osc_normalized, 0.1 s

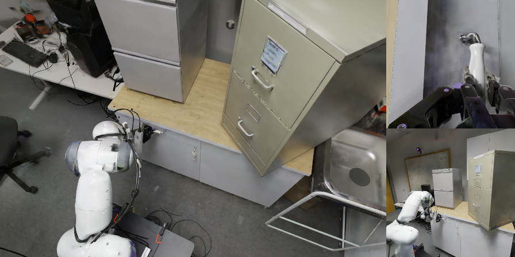R 658 199 -88, 79 -42 -45, -51 -4 -86, 13. Camera 88 -346 1102, 49 23 -84, 42 -91 -1

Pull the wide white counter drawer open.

[-0.065, -0.007, 0.005, -0.004, -0.009, 0.000, 1.00]
